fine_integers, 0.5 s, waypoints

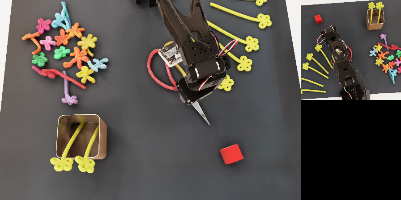R 240 88 13, 1 0 -100, -55 83 0, 16. Camera 385 14 561, -24 -1 -97, -4 100 0
23997,8821,1283,-9059,29979,-18,1585

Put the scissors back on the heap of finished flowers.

23494,5748,5574,-9291,30080,-64,0
